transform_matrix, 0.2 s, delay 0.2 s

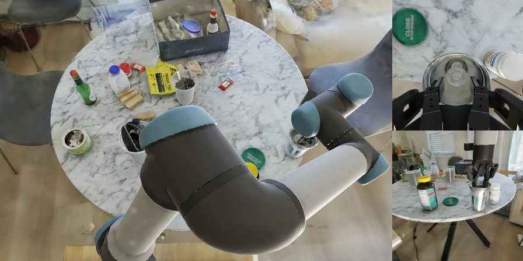R 461 -474 120, 5 7 -100, 83 -56 0, 40. Camera 60 -114 943, 46 0 -89, -1 -100 0
matrix: 0.561 0.826 0.051 0.461 0.823 -0.564 0.072 -0.474 0.088 0.001 -0.996 0.120; gripper: 0.040

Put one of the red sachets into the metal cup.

matrix: 0.561 0.826 0.052 0.462 0.823 -0.563 0.071 -0.474 0.088 0.003 -0.996 0.140; gripper: 0.039
